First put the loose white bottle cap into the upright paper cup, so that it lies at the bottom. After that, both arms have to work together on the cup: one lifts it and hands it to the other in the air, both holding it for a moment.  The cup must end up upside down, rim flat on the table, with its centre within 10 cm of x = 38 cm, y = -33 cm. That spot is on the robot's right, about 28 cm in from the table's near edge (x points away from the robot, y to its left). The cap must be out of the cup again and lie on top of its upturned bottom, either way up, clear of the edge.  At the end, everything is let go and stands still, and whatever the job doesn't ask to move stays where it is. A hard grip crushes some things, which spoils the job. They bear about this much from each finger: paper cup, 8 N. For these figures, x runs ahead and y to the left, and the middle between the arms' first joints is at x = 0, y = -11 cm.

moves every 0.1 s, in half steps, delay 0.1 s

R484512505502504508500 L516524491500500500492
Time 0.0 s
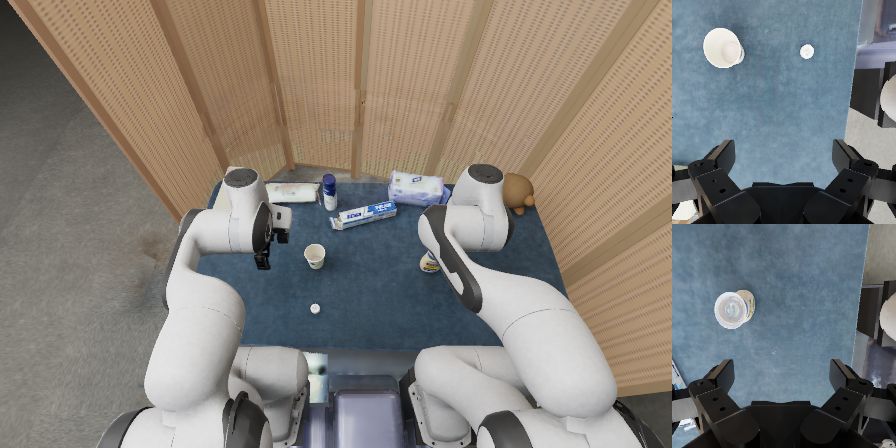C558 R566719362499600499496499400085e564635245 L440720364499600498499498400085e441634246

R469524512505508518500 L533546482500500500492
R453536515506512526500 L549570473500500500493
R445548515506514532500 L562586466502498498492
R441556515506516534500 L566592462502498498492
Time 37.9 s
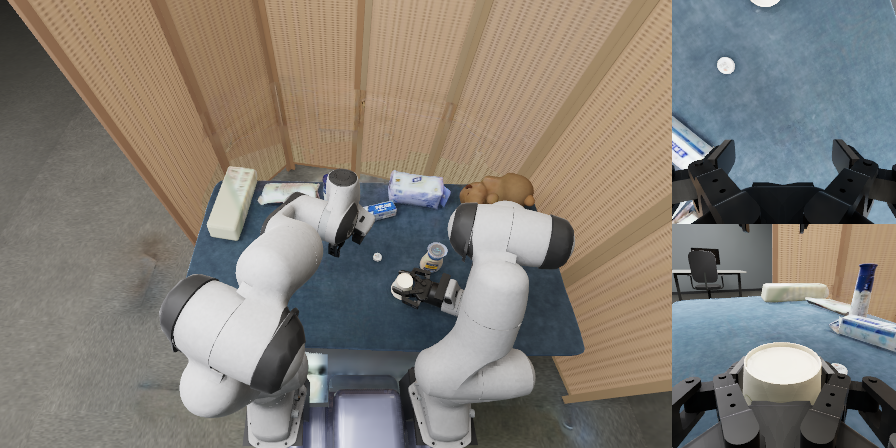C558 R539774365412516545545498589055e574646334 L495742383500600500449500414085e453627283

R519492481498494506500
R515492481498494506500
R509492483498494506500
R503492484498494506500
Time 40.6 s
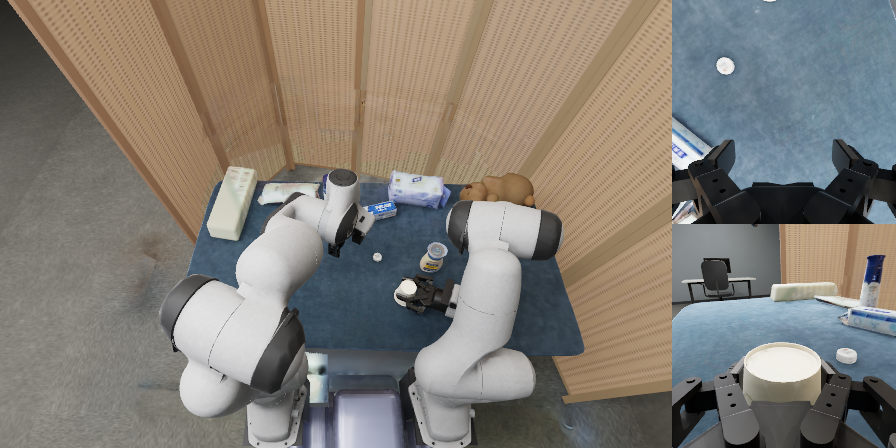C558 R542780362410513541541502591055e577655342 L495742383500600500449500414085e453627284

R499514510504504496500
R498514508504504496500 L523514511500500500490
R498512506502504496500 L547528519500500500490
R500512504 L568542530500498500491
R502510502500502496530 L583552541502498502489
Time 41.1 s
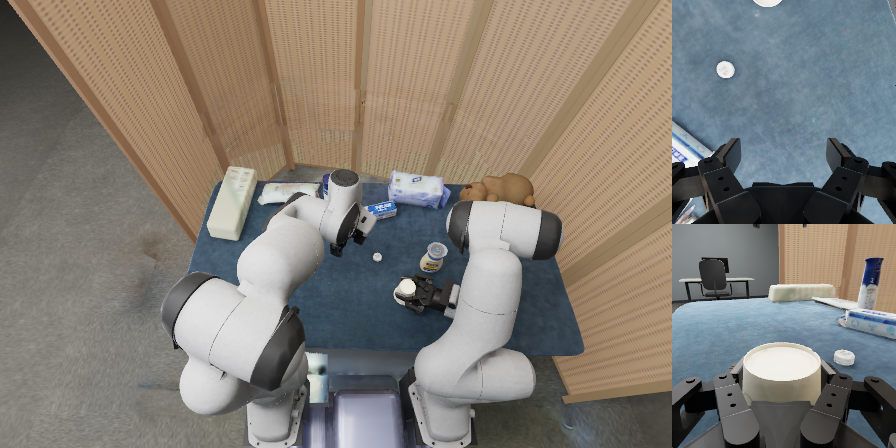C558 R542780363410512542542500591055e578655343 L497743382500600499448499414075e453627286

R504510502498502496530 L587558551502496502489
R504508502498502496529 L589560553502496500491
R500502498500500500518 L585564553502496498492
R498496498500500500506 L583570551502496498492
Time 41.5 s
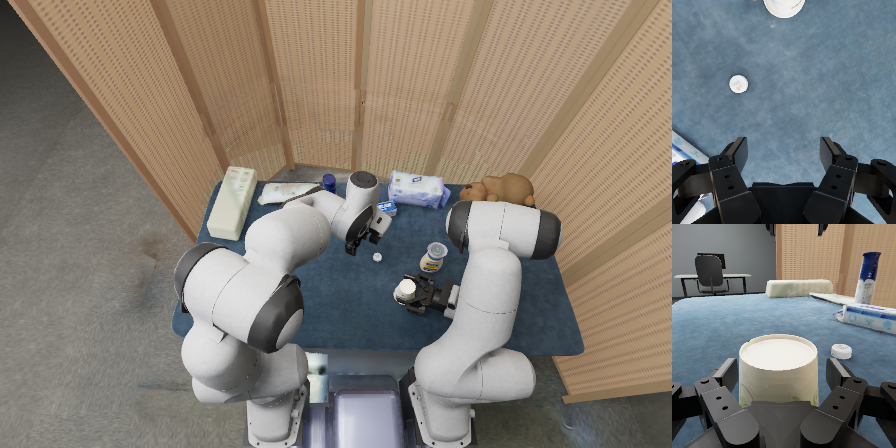C558 R543782363411514543543500590082e577656343 L508750387499600499448499414064e452629300

R498494500 L577570546502496498493
R518488491 L571576542
R537484482 L562584540
R553480475 L554584539
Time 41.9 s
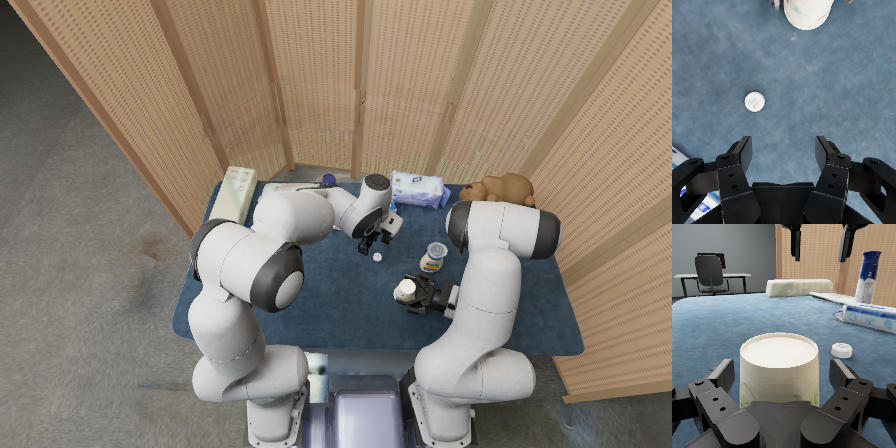C558 R543782363411515543544500590085e578656343 L519761391499600497449498414056e452635318

R564474464 L550590535
R568468462 L548594533506498500500
R566464462 L546594533506498500500
R564446464502496504500 L538566528506498498500
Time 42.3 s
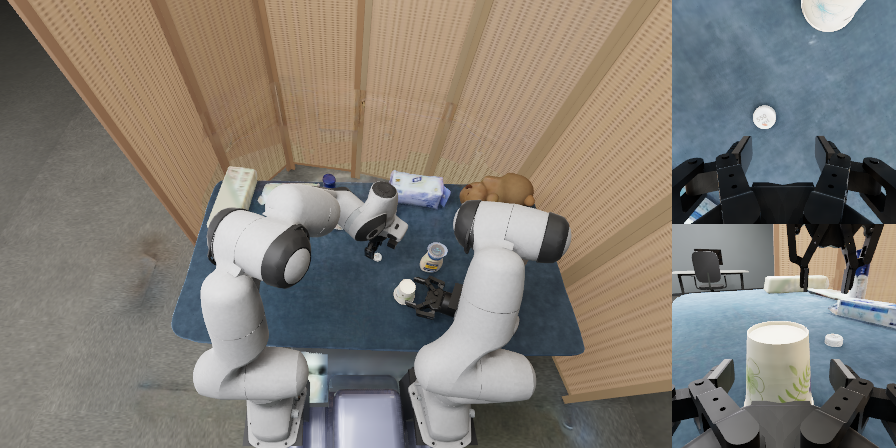C558 R551782359412517544545500589085e582655342 L523772393499600497448497414056e454642328

R558434467504496506500 L527538524506496498500
R550426471504496506500 L517514523508496498500
R541424478502496506500 L511498523510496499500
R531426480502496504500 L509494521510498499500
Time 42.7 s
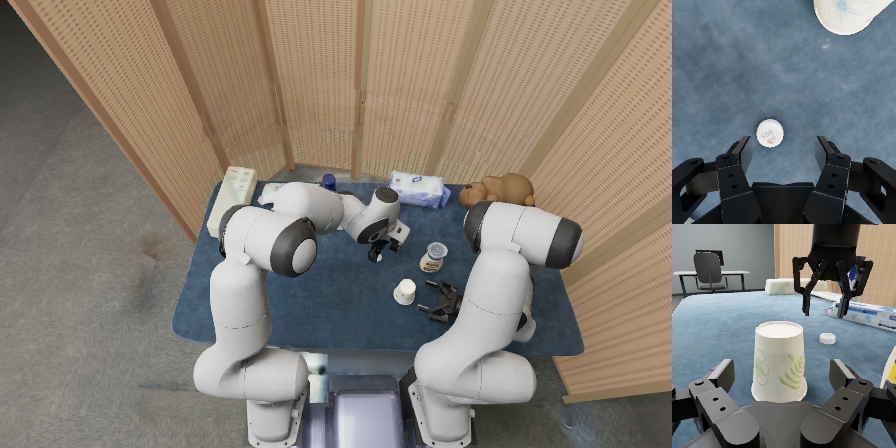C558 R561777355412516544544499590085e586653338 L526780394500600495449496414056e456647334

R523432483 L509496518510498501500
R515436483498498506500 L507498512508498500500
R509442483498498506500 L504500506
R505446482498498506500 L502502504
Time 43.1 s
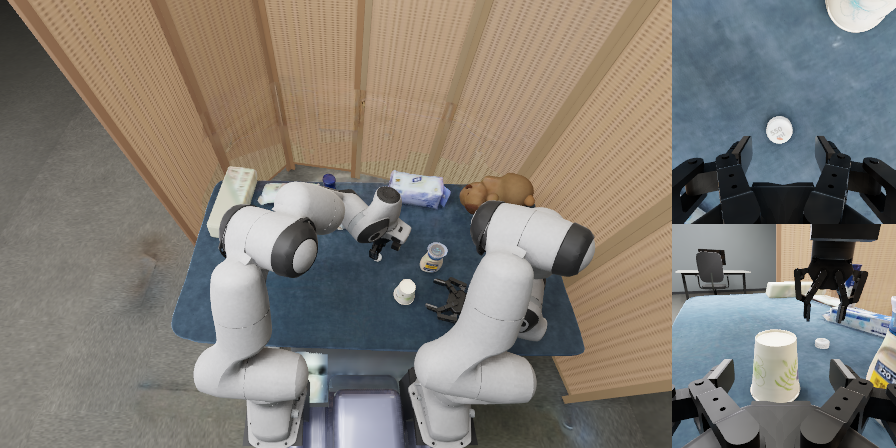C558 R565773354411516543544498590085e586650335 L527779396500600499449499414056e456647334

R503448480498498506500
R503448480498500506500
R505448480498500506500
R501452482498500506500
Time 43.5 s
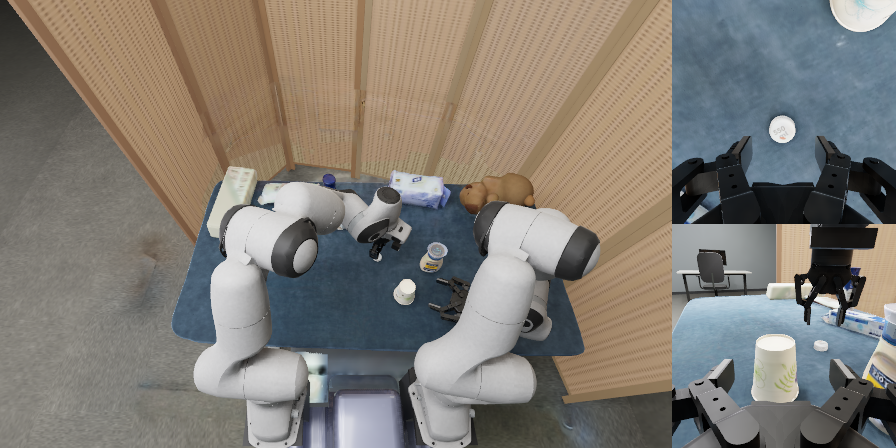C558 R567771353411516543543498590085e587648332 L527779397500600500450500414056e456647334

R497458482498500506500
R493462484498498508500
R493464484498498508500
R493466484498498506500e504474464
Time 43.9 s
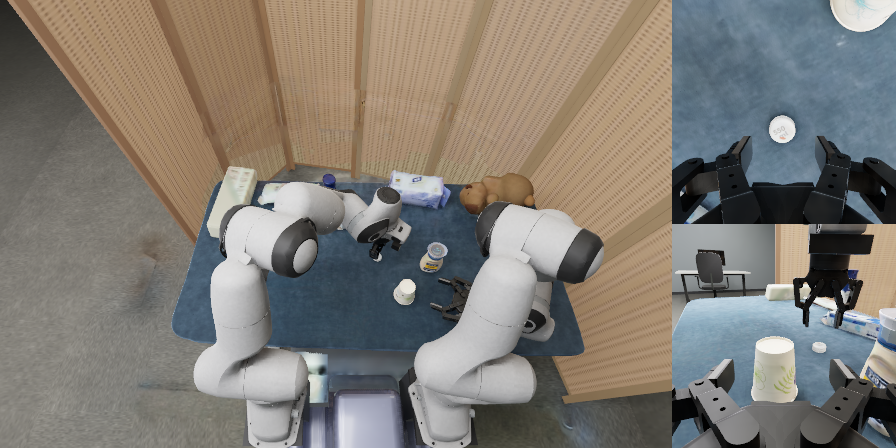C558 R568769353411516544544498590085e587646331 L527779397500600500450500414056e456647334

R493466484498498506500
R495468488
R498474494
R498484498
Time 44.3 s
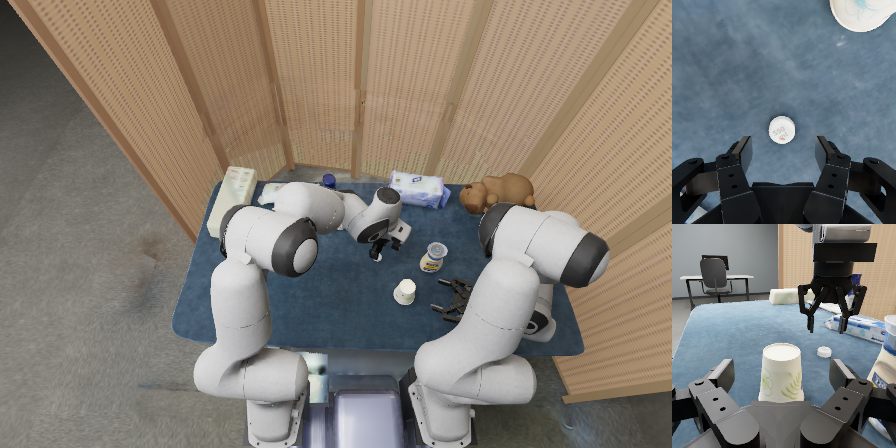C558 R567766351411514543543500590085e587644328 L527779397500600500450500414056e456647334

R498494500
R500504500
R500510498
R502512498
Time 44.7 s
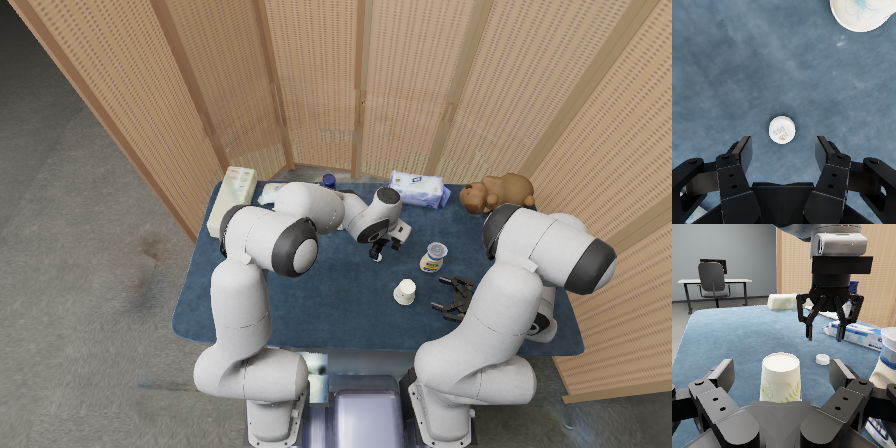C558 R567764351411513543544499590085e587642325 L527779397500600500450500414056e456647334

R502512498
R500510498
R500508498
R500508500
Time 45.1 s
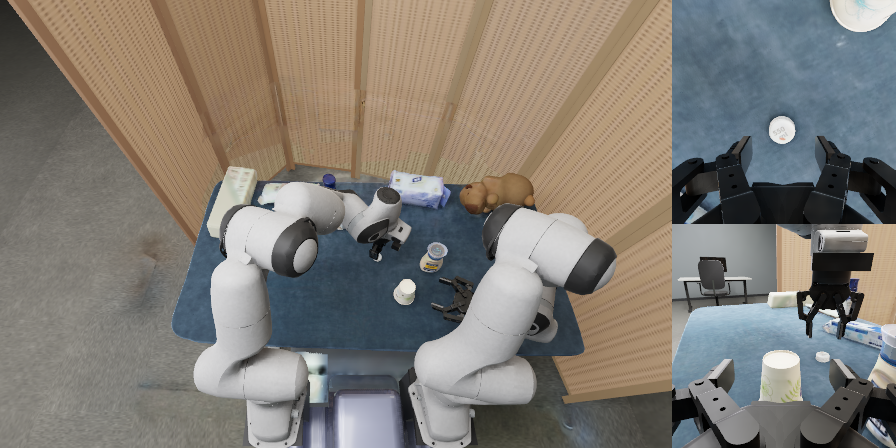C558 R567764351411514543544499590085e587642325 L527779397500600500450500414056e456647334

R498506500
R498506500
R498506500
R498506500
R498506500
R500506500
R500504502
R502502502
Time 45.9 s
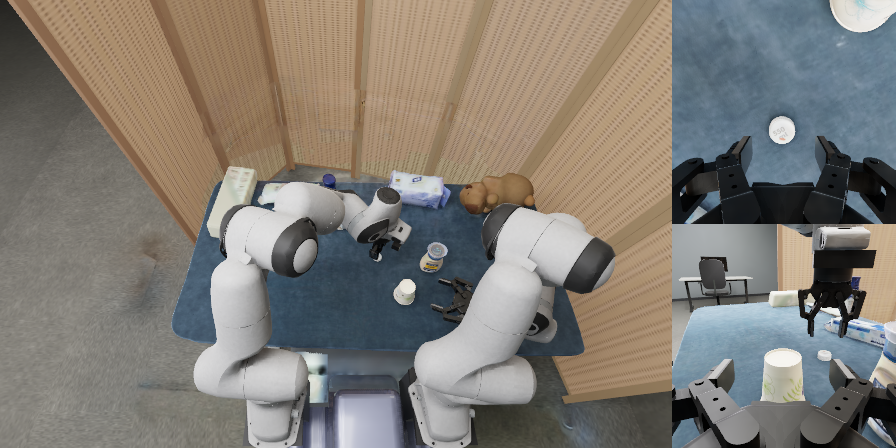C558 R566765351411514543543500590085e587643326 L527779397500600500450500414056e456647334

R502500504
R502500504
L496526504
L496554508
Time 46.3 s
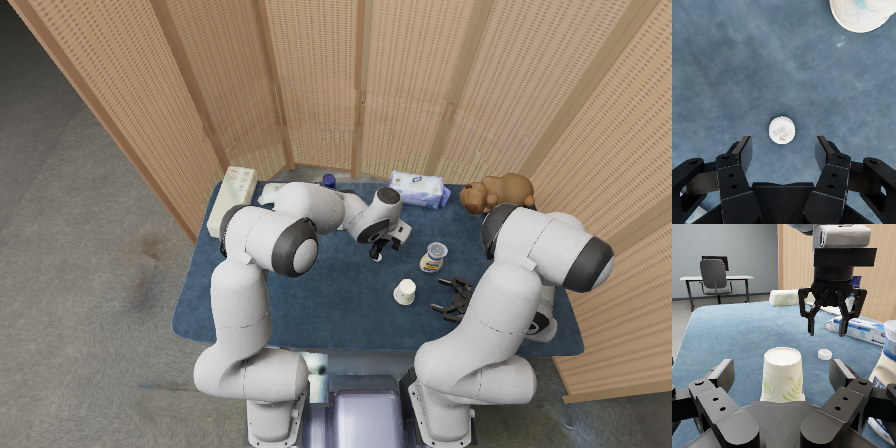C558 R567765351411515542543500590085e587643326 L527779397500600500449500414056e456648335

L496570508
L498578506
L502566506
L504548508
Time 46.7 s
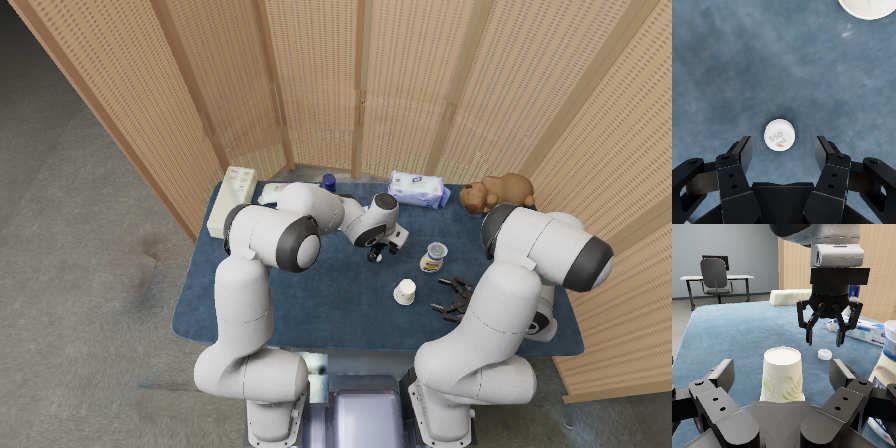C558 R567765351410515542543500591085e587643326 L526789396501600500448500414056e457651338

L507524512
L507510516
L505502518
L505500518
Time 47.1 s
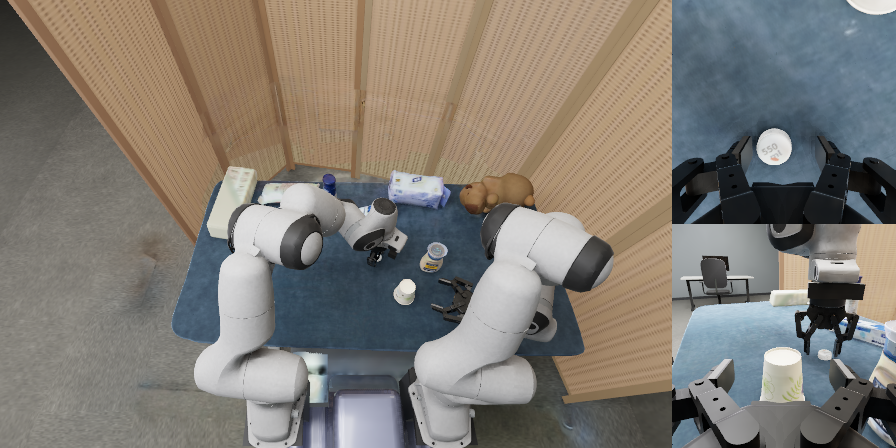C558 R567765351410514542543500591085e587643326 L526792395501600499448500414056e458653340

L503502516
L503502514
L503504512
L502504508
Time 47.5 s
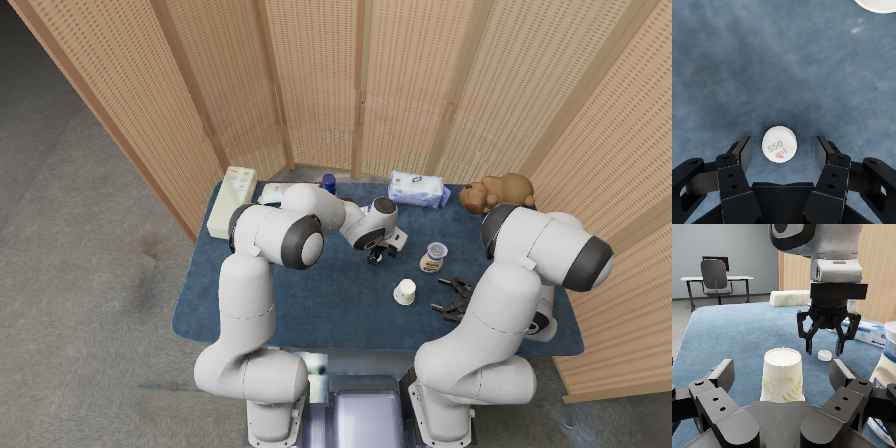C558 R567765351410514542543500591085e587643326 L527791397501600500449501414056e458653340

L502504504498498502464
L500504500498500502464
L498502498498500502466
L496500498498500502480
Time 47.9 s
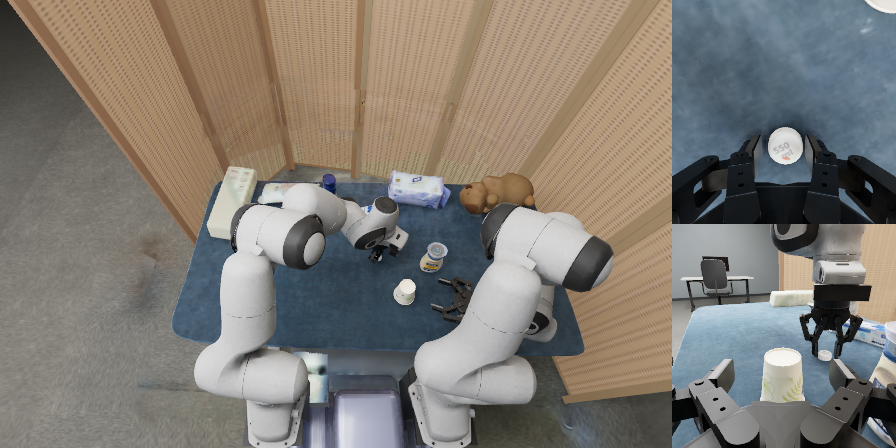C558 R567765351410514542543500591085e587643326 L528792398501600500450500414029e459654341

L496498498498500502491
L498498498498500502491
L498498498500500500491
hold
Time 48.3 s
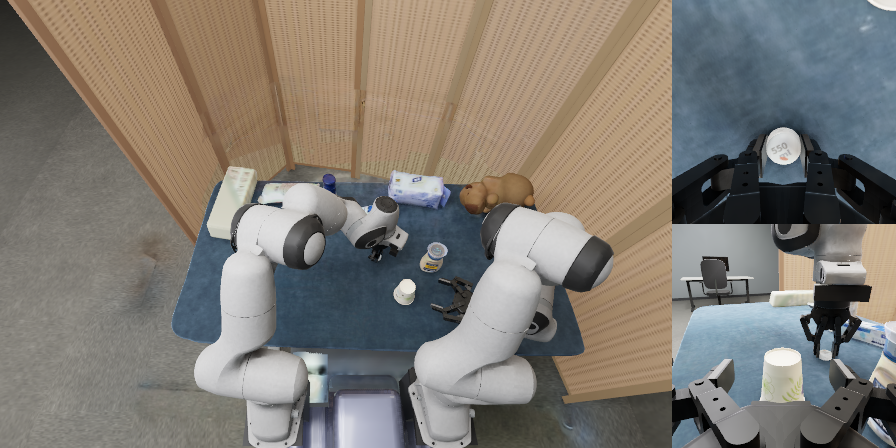C558 R567765351410514542543500590085e587643326 L527792398500600500450499414029e459654341

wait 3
L507456486
L515414475
L518376465
L513346455
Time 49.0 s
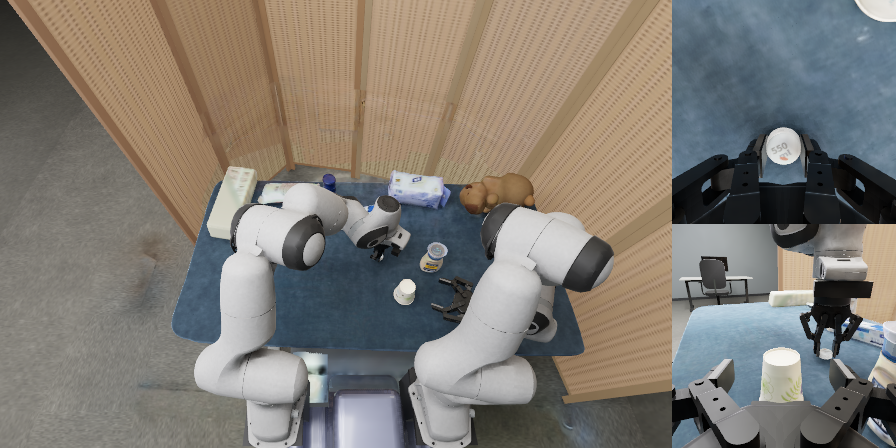C558 R567765351411514543543500590085e587643326 L531787397501600500450500414029e459651337

L510354439
L508374423
L511420407
L514458399
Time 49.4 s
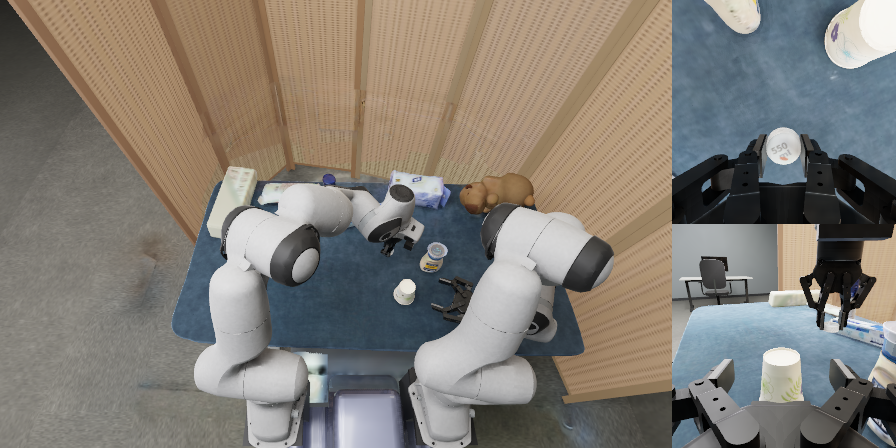C558 R567765351411514543543500590085e587643326 L536769391501600501450501413029e458643329

L515482405
L519498407
L525500408
L529500412
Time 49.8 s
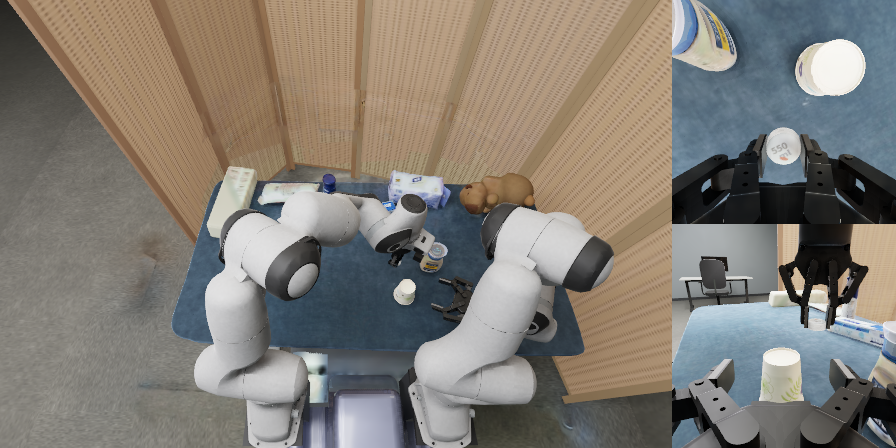C558 R567765351411514543543500590085e587643326 L541766378500600500449500414029e459639323

L520496433
L515494441
L509492451
L507492455
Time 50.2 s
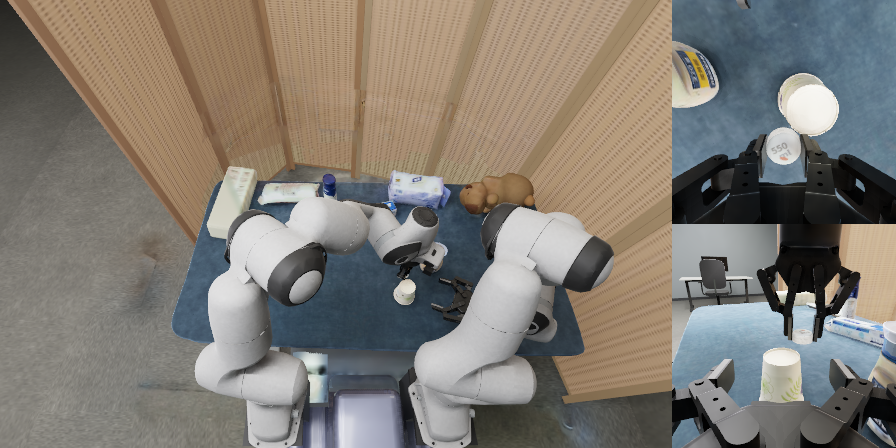C558 R567765351411514543543500590085e587643326 L547768369499600499448498414029e462639321

L506492460
L502492464
L500490470
L498490472
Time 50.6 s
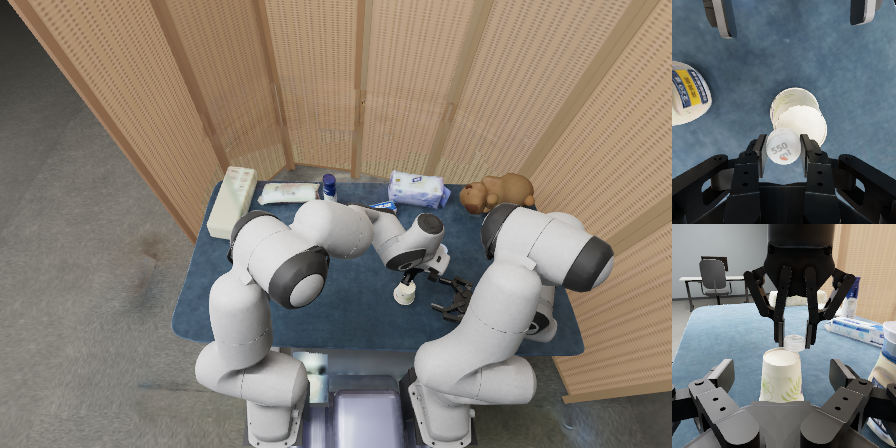C558 R567765351411514543543500590085e587643326 L549768364499600499449498414029e463639320

L496490474
L496490474
L496490474
L495490480
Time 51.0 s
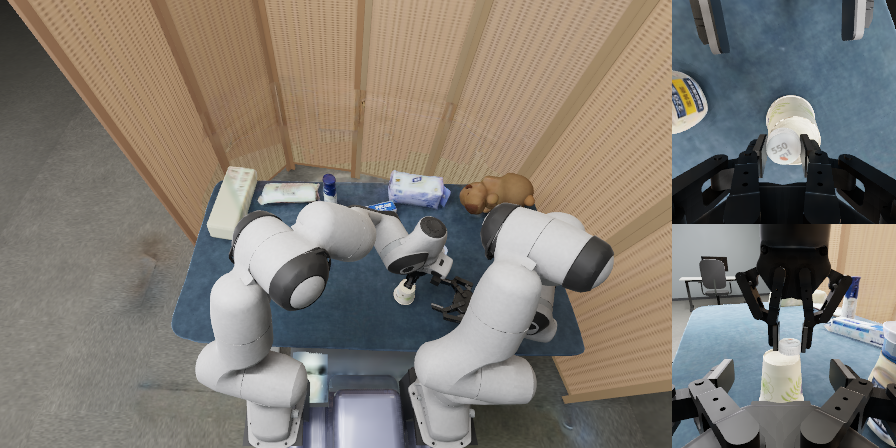C558 R567765351411514543543500590085e587643326 L551769361499600498449498414029e464639320

L491490484
L489488489
L487488491
L488488493
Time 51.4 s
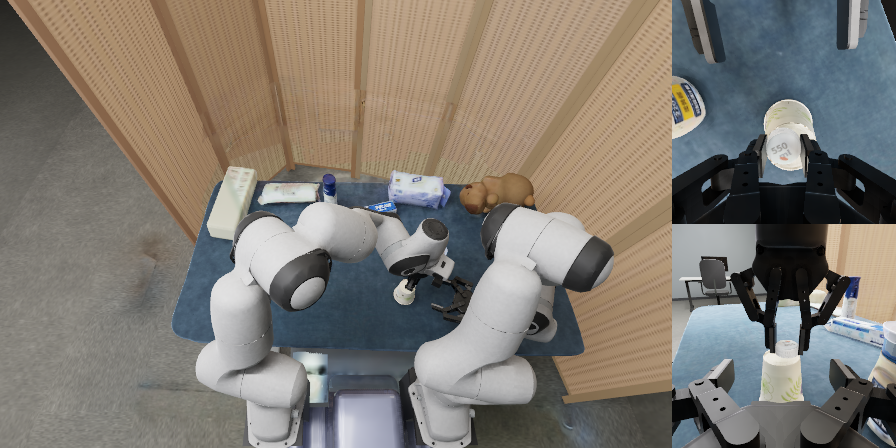C558 R567765351411514543543500590085e587643326 L551769360499600498449498414029e464639319

L488488493
L488490493
L490492495
L492494496
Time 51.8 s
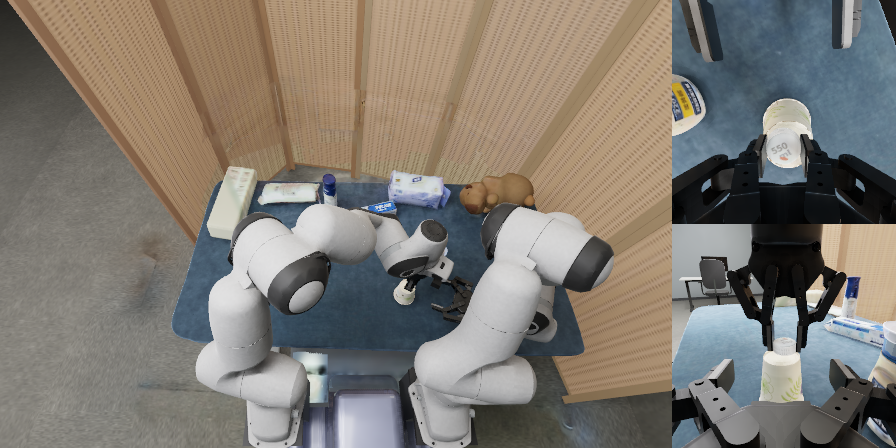C558 R567765351411514543543500590085e587643326 L551768359500600500449500414029e464638317

hold
hold
L504504502
L504504502
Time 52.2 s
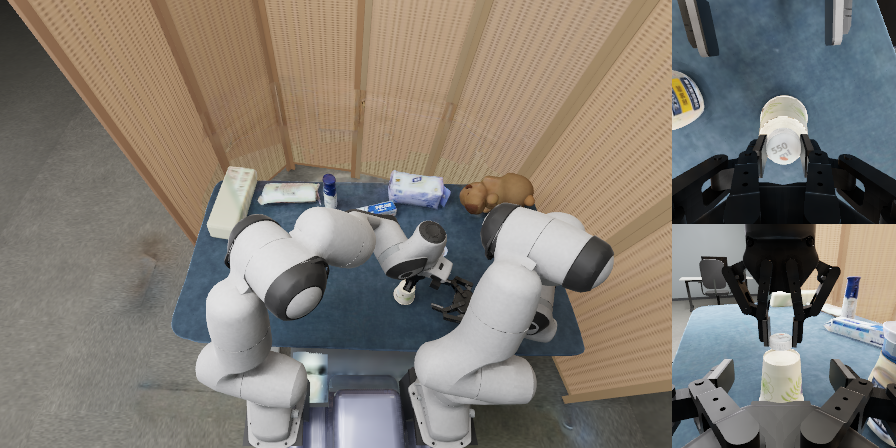C558 R567765351411514543543500590085e587643326 L549767359500600501450500413029e463637315

L504504502
L504504502
L504504502
L504504502
L504504502
L504504502
L504504502
L504504502
L504504502
L504504502
L504502502
L504500502
L504498502
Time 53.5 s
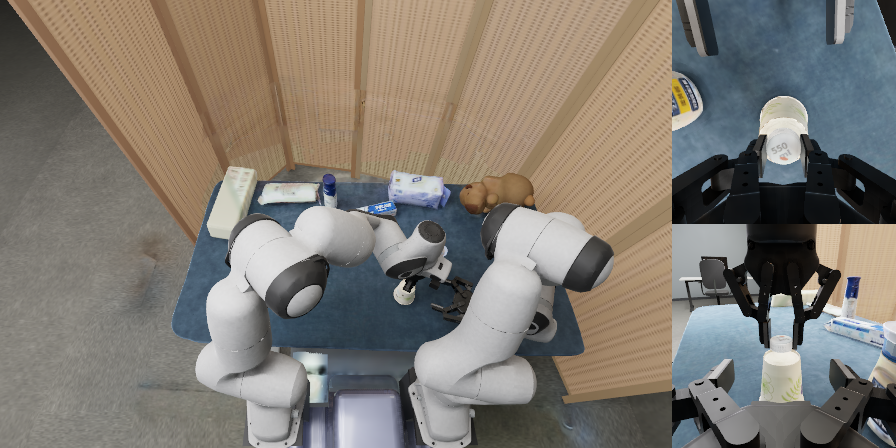C558 R567765351411514543543500590085e587643326 L549767359500600500450500413029e463637316

L496504502
L490508503
L488512503
L490516503
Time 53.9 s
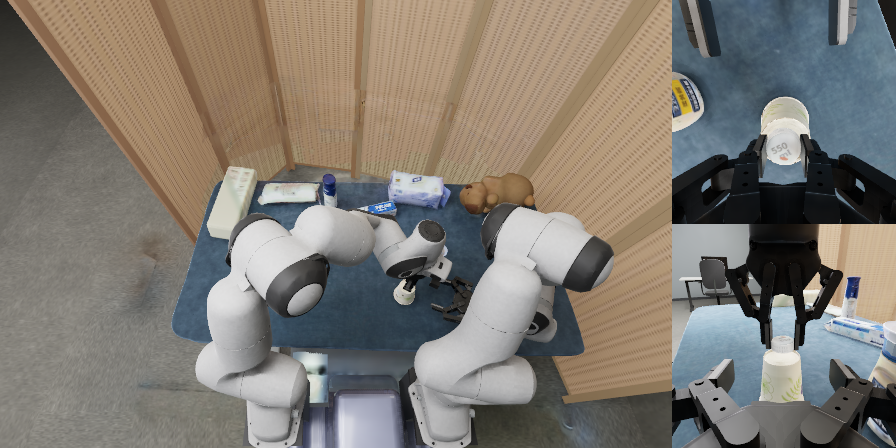C558 R567765351411514543543500590085e587643326 L550768359500600499450500414029e463637317

L492518500
L492520498
L494518498
L494514500
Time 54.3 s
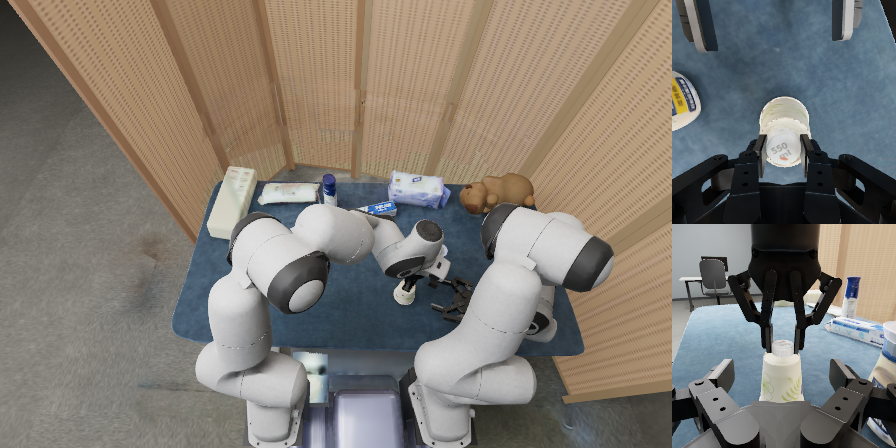C558 R567765351411514543543500590085e587643326 L549770359501600498450499413029e463638318

L494510500
L494506500
L494504500504502504490
L494504502506502504490
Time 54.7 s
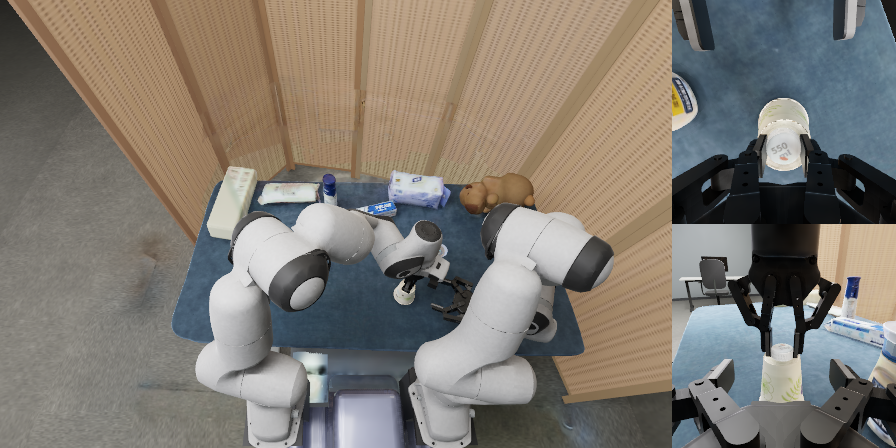C558 R567765351411514543543500590085e587643326 L549771359501600497450498413029e464639319

L494504500
L496502498
L496502496
L498500496
